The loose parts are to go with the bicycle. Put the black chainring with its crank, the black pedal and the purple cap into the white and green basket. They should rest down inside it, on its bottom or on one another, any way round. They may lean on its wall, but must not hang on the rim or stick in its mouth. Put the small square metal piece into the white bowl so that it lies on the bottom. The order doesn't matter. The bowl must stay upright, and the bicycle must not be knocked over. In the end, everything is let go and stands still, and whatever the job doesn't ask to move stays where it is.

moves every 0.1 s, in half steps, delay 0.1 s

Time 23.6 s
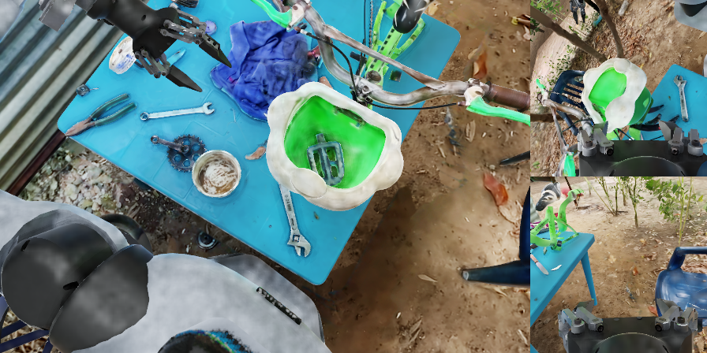C576 R623684217522559578596501472090e534654109 L480662333573561469433571480073e368644292

L490502497e496506489
hold
hold
hold
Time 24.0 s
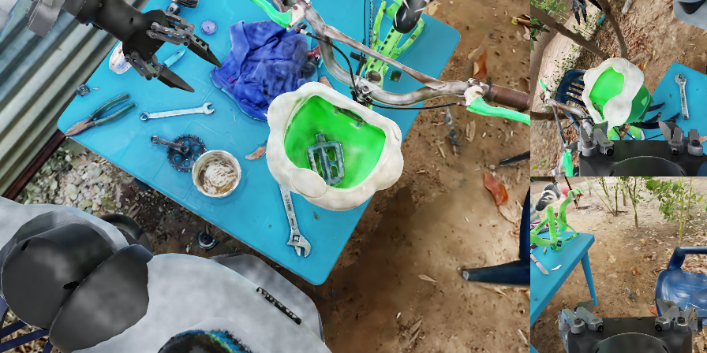C576 R623684217522559578596501472090e534654109 L479662333574560469434573481073e367645290

hold
L500508511499498503500e502494506
L501528540496492510500e508480525
L504556580492484523500e518462549
L503588615492476533500e529448572
L497620642493472542500e544442588
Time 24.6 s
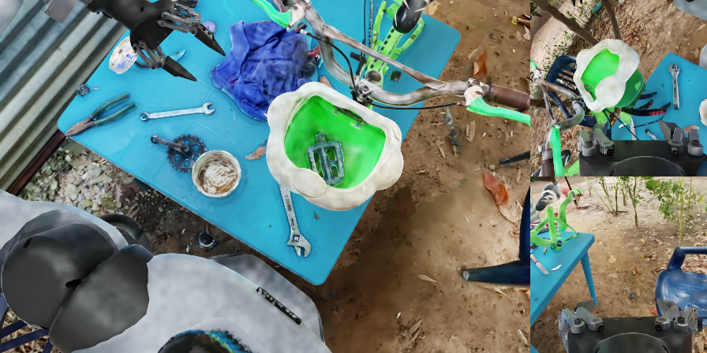C576 R623684217522559578596501472090e534654109 L480673348568569474426562472073e372639299

L487648656496470549500e563446602
L478672666503470555500e583454609
L470682665508474557500e598468609
L458682657515478559500e611482604
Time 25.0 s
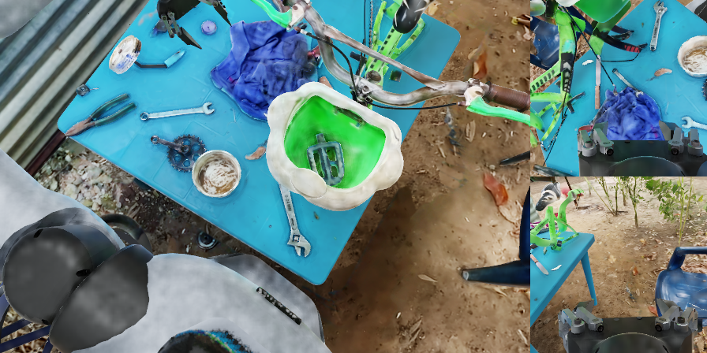C576 R623684217522559578596501472090e534654109 L476706381541590488416532457073e387631318

L451674647521482556500e616500591
L454654631523490551500e617516576
L459630613525496546500e609526562
L470602592524500538500e593530544
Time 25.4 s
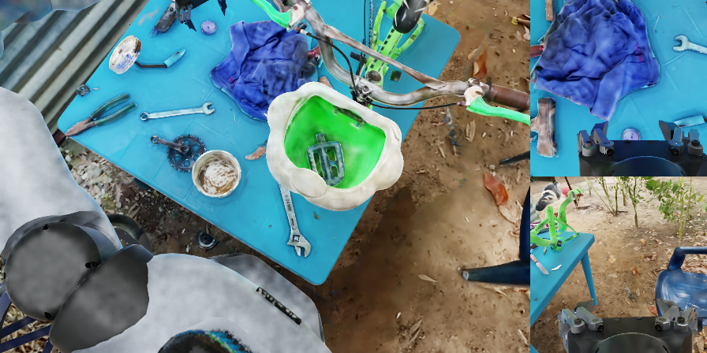C576 R623684217522559578596501472090e534654109 L467736408505600507412508453073e408631334

L479572565518502527500e572526529
L488542539510502515500e543518517
L492516518505500507500e517508506
L497502508
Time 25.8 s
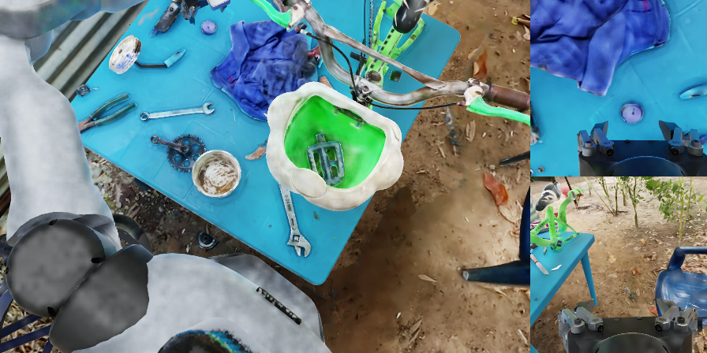C576 R623684217522559578596501472090e534654109 L465746417493599515411500455073e419635340

hold
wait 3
L499526503e512510504
L500574504e532530509
L494588500e536536509
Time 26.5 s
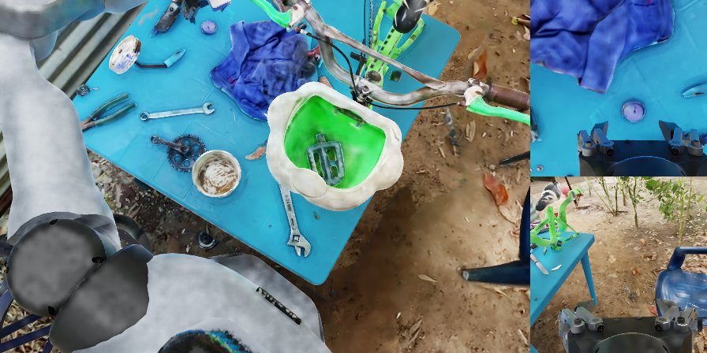C576 R623684217522559578596501472090e534654109 L466752418493598516411501455073e421636340

L490552497e521522504
L494512500
hold
hold
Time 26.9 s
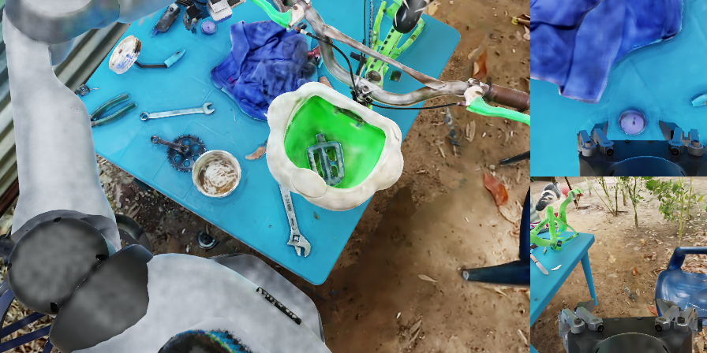C576 R623684217522559578596501472090e534654109 L464759418492598516411500455073e425640341

hold
hold
L502500499500500500460
L502500499500500500460
L502500499500500500465
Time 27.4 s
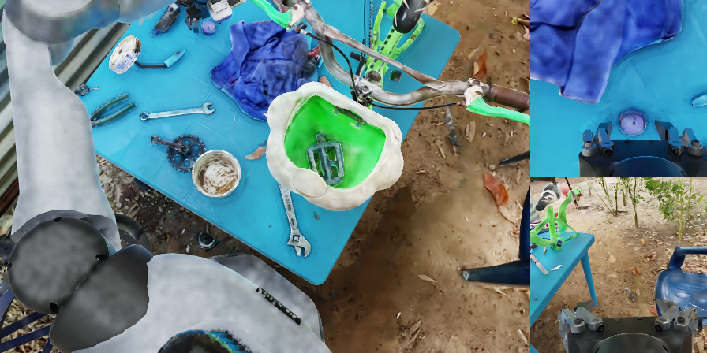C576 R623684217522559578596501472090e534654109 L464759418492598516411500455043e425640341

L500500500500500500484
L500500500500500500491
L500500500500500500491
L502488495499498496491e490494497
L509452479490496487490e464474491
